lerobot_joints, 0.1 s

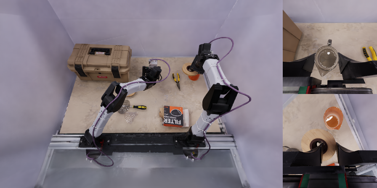R joints -6 108 98 -45 16 20, 460 -386 166, 51 -32 -80, -51 -86 1, 43. L joints -46 136 104 2 -41 -20, 503 -64 86, 92 -1 -39, -1 -100 -1, 76. Camera -110 11 854, 48 -1 -88, 0 -100 1
{"right_j1.pos": -6.2, "right_j2.pos": 108.2, "right_j3.pos": 98.1, "right_j4.pos": -44.6, "right_j5.pos": 15.6, "right_j6.pos": 19.6, "right_grip.pos": 49, "left_j1.pos": -45.9, "left_j2.pos": 135.9, "left_j3.pos": 104.0, "left_j4.pos": 2.2, "left_j5.pos": -40.7, "left_j6.pos": -20.1, "left_grip.pos": 86}

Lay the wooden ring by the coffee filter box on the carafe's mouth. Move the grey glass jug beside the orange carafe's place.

{"right_j1.pos": -6.6, "right_j2.pos": 107.5, "right_j3.pos": 99.1, "right_j4.pos": -44.2, "right_j5.pos": 16.8, "right_j6.pos": 20.5, "right_grip.pos": 0, "left_j1.pos": -45.9, "left_j2.pos": 136.4, "left_j3.pos": 104.5, "left_j4.pos": 1.5, "left_j5.pos": -42.3, "left_j6.pos": -20.1, "left_grip.pos": 40}
